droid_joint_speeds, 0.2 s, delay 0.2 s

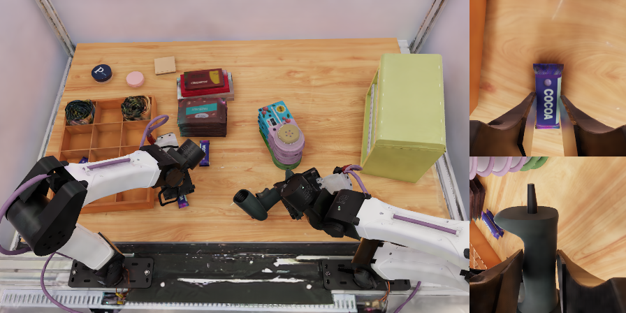R joints 58 56 26 -25 31 108, 186 -114 83, 70 16 -70, -58 -44 -68, 35. L joints -42 86 44 -35 -22 -59, 214 158 20, 39 14 -91, 34 -94 0, 25. Camera -187 -27 936, 48 3 -88, 1 -100 -3

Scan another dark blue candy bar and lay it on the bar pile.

[0.00, 0.00, 0.00, 0.00, 0.00, 0.00, 1.00, 0.00, 0.00, 0.76, -0.55, 0.70, 0.02, 0.84]
